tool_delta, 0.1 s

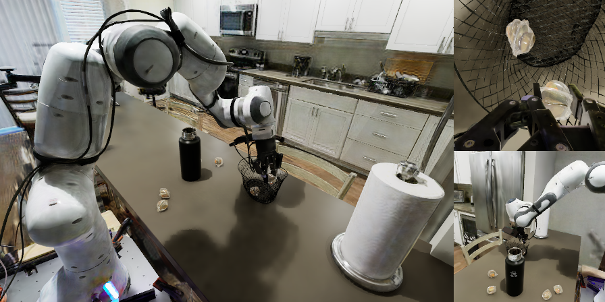R 184 500 690, 19 94 -30, 86 -1 52, 35. Camera 594, 2 48 87, 100 -4 0

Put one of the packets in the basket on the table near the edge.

R484476452502501499501
